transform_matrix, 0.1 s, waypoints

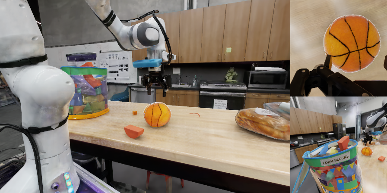R 429 -130 144, 0 0 -100, 11 99 0, 88. Camera -163 -464 283, 81 55 -20, 56 -83 -2
matrix: -0.993 0.114 0.000 0.429 0.114 0.993 0.000 -0.130 0.000 0.000 -1.000 0.144; gripper: 0.088

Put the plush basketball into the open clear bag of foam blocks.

matrix: -0.994 0.111 -0.001 0.429 0.111 0.994 0.004 -0.131 0.002 0.004 -1.000 0.109
